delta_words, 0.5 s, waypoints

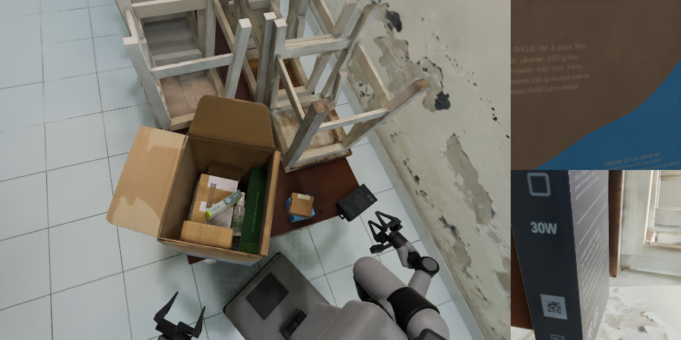R 581 1010 222, -55 25 80, -13 -97 21, 88. L -113 885 -69, 42 -10 90, 90 -1 -43, 89. Base. Camera 1068, 9 92 38, 100 -9 0

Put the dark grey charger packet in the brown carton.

R down 5 tipaway 0 open 1 L down 4 tipaway 0
